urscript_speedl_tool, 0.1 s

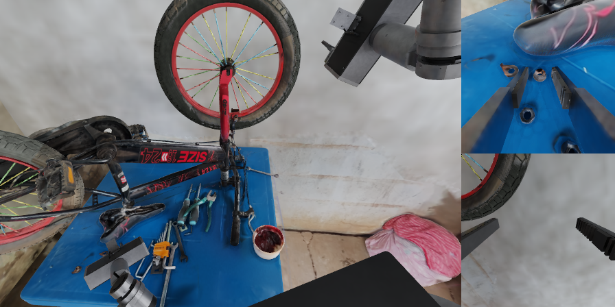R 238 67 556, 1 0 100, 34 -94 -1, 92. L -392 730 394, -49 62 62, 79 0 62, 28. Base. Head -19 38. Camera 748, 0 62 79, 100 0 0

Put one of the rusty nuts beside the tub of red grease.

speedl(in_tool([0.000, 0.000, 0.000, 0.00, 0.00, 0.00]), a=5) # right
rq_move(1) # right
speedl(in_tool([-0.009, -0.002, 0.028, 0.00, 0.00, 0.00]), a=5) # left
rq_move(177) # left
set_base([0.000, 0.000, 0.00])
set_head([0.00, 0.00])
